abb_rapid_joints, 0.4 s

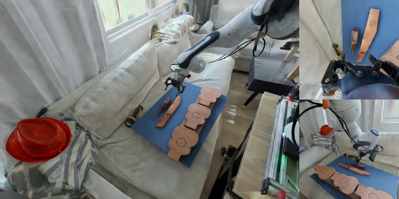R joints -45 79 31 -81 -1 151 -134, 664 -132 178, 22 45 -86, -96 -7 -28, 89. Camera 261 548 856, 49 -54 -68, -78 -62 -7
MoveAbsJ [-44.6,78.6,30.7,-80.6,-0.9,150.7,-134.4], vmax, fine, tool0;
g_MoveTo 89.2;

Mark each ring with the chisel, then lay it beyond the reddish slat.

MoveAbsJ [-45.0,76.1,30.5,-84.1,-0.3,151.8,-134.4], vmax, fine, tool0;
g_MoveTo 88.8;
